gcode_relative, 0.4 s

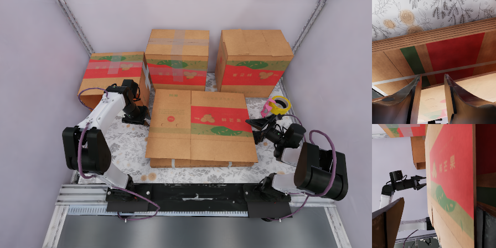R 276 -239 135, 72 67 -15, -11 -11 -99, 87. L 308 237 130, 10 -5 -99, 98 -14 11, 30. Camera -113 29 855, 49 2 -87, 0 -100 -2

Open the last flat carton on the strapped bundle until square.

T1 G91 G1 X0.5 Y-1.7 Z-2.4 A-0.4 B-0.1 C-1.2 S87.2
T2 G91 G1 X-12.0 Y-30.8 Z4.8 A1.0 B-4.9 C-6.9 S29.9
